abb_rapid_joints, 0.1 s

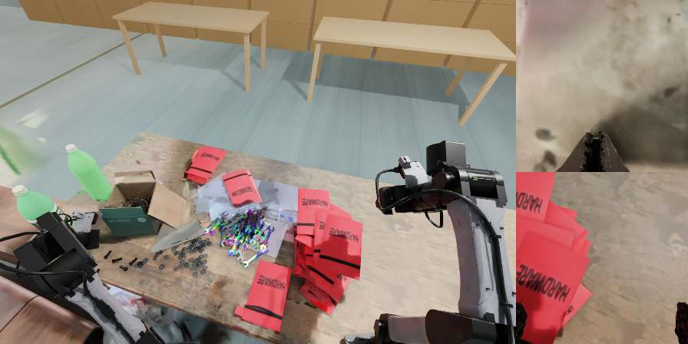R joints -13 76 99 -84 -7 -12, 274 -347 323, 50 2 -87, 1 -100 -1, 94. L joints 47 126 85 -23 20 38, 382 633 14, 52 5 -85, 7 -100 -1, 7. Camera -123 46 867, 70 -3 -71, -5 -100 0
T_ROB_R: MoveAbsJ [-12.7,76.0,99.0,-84.0,-7.2,-11.7], vmax, fine, tool0;
T_ROB_R: g_MoveTo 94.0;
T_ROB_L: MoveAbsJ [46.9,125.8,84.6,-23.5,20.0,37.9], vmax, fine, tool0;
T_ROB_L: g_MoveTo 6.8;

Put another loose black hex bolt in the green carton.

T_ROB_L: MoveAbsJ [46.9,121.9,83.4,-24.8,19.6,37.5], vmax, fine, tool0;
T_ROB_L: g_MoveTo 0.0;
